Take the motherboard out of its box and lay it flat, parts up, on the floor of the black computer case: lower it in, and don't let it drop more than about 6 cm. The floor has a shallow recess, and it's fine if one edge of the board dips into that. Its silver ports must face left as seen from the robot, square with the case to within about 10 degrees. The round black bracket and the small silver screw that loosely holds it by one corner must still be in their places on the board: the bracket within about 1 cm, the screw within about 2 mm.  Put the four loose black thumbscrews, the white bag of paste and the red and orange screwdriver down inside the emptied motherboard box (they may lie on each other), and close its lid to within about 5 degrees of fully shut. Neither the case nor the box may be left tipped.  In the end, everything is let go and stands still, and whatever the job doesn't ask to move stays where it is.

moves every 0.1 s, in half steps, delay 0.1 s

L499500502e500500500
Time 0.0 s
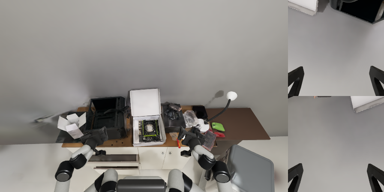C548 R558673342501537593406469513089e590718251 L428674344502538593407535488089e394718253

L495496504501500496500e500502503
L493492507501498491500e498504506
L487488511502498484500e499504509
L480482515502498480500e499506512
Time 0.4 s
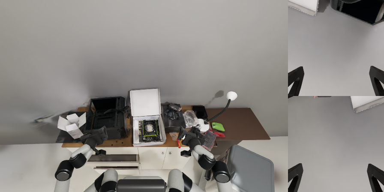C548 R558673342501537593406469513089e590718251 L428674345504538592408538488089e394719253

L473478517503496475500e498508516
L470474521504496471500e499510519
L465472524504496466500e499512522
L460472528504494464500e500512524
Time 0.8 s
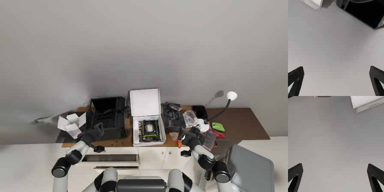C548 R558673342501537593406469513089e590718251 L423670350510537593419556486089e393721257

L458472531504496461500e499512529
L457474536503496458500e499512532
L452474539503496455500e500512534
L457478543502498452500e500512537
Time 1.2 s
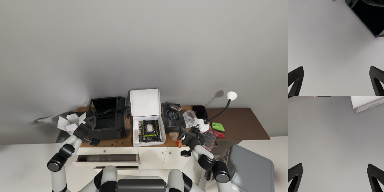C548 R558673342501537593406469513089e590718251 L416667356516533593436575484089e393723262

L456480547499498450500e501512543
L460486552497500449500e502510546
L462492559496500448500e504508550
L471498565493500448500e504508552
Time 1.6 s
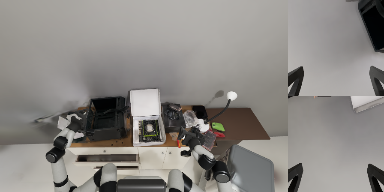C548 R558673342501537593406469513089e590718251 L408665367527529592466592481089e393725270

L482502570490504449500e506504556
L494504574487506449500e508502560
L506510581485506450500e510500561
L522514582482508453500e512496563
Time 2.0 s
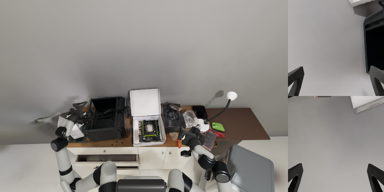C548 R558673342501537593406469513089e590718251 L406670384542526587505595469089e395726283

L540518585480510456500e515492565
L555522584476512458500e517488566
L575524581472514463500e519484566
L591524575471514469500e522480565
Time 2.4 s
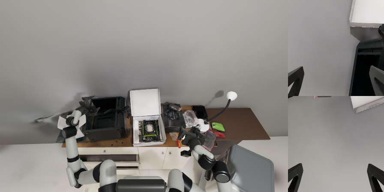C548 R558673342501537593406469513089e590718251 L418677402558528577528581449089e398724295

L610526569470516473500e525476565
L623528559469518478500e528472564
L634532547466518483500e529470563
L640534534465516490500e531466559
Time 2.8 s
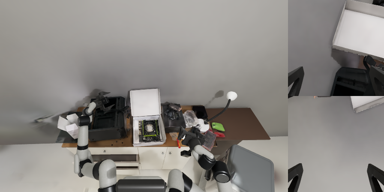C548 R558673342501537593406469513089e590718251 L443687414572535560532560426089e403719308

L645534520465516497500e534462556
L646538506466516503500e535458554
L643544492467516508500e534456549
L637550480468516514500e536454546
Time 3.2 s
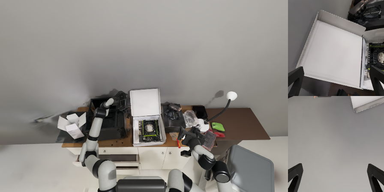C548 R558673342501537593406469513089e590718251 L474698415578550538521537409089e410712318

L625554469470512518500e537454541
L612558460474510523500e536454536
L598562452476510527500e537454531
L579564451478508531500e536452528
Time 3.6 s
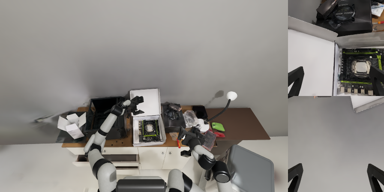C548 R558673342501537593406469513089e590718251 L498713406571568518508518402089e417704325

L563564449481506533500e537454524
L549562449484504536500e535456520
L533562450487502535500e534458517
L518558454490500535500e531460512
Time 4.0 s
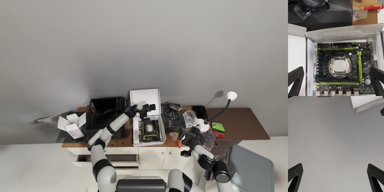C548 R558673342501537593406469513089e590718251 L509728394553585504501504400089e424695329

L506554460493500534500e529462511
L496548468496498534500e529464508
L489542470498498533500e525466506
L483538476501498530500e522470504
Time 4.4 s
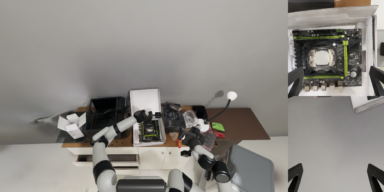C548 R558673342501537593406469513089e590718251 L509738386534594499501499400089e428689331

L480530480501498526500e519472504
L478524486501496523500e516476502
L479518492502496521500e516480502
L483516493503498517500e513484502
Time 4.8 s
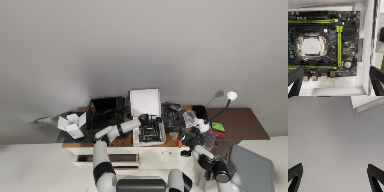C548 R558673342501537593406469513089e590718251 L505745381517599499503498400089e432685331

L487510493502500511500e509488501
L490504500501498508500e506492499
L495500504e504496501
hold
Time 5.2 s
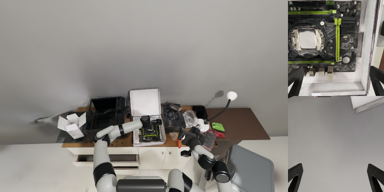C548 R558673342501537593406469513089e590718251 L503747380511599500504499400089e433683332

hold
hold
hold
hold
hold
